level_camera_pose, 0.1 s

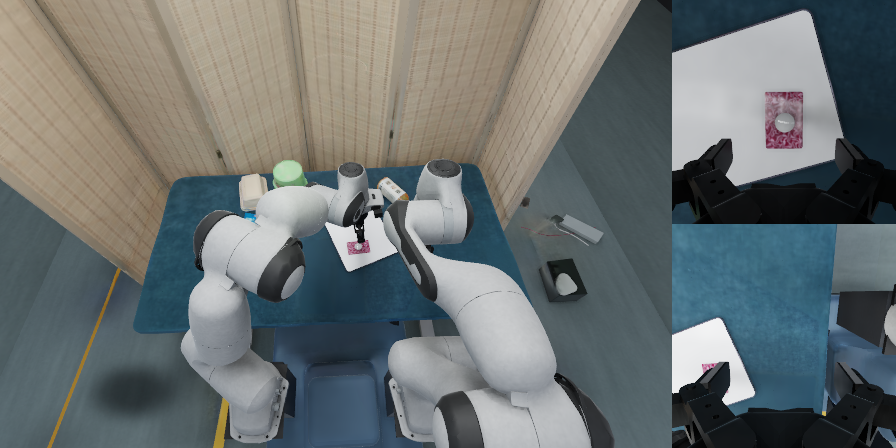R 216 872 480, 1 100 -2, 5 -2 -100, 85. L 56 1038 639, 10 100 1, 11 0 -99, 85. Camera 1169, -2 84 54, 100 3 0
R554718370501600498505498400085 L514759410510600501511500401085

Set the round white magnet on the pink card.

done
